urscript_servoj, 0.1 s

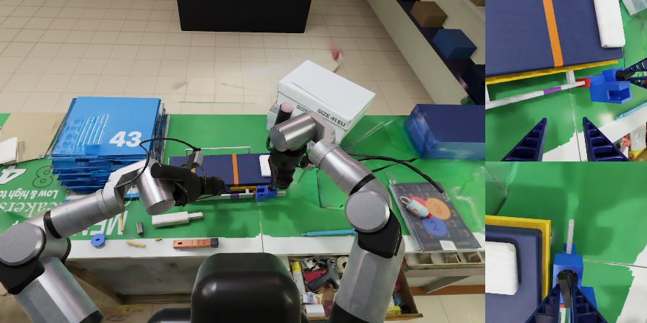R joints 54 -168 -72 -64 -130 81 25, 475 -154 127, 6 1 -100, -99 -13 -6, 13. L joints -95 71 -65 -110 97 51 22, 441 8 152, 40 -58 -71, -13 -80 59, 36. Camera -5 -1 922, 59 -6 -81, -4 -100 4
servoj([0.9394, -2.9283, -1.2537, -1.1084, -2.2612, 1.4181, 0.4281]) # right
rq_move(223) # right
servoj([-1.6511, 1.2354, -1.1349, -1.9237, 1.6882, 0.8837, 0.3897]) # left
rq_move(165) # left

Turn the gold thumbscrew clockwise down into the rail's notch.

rq_move(207) # right
rq_move(168) # left
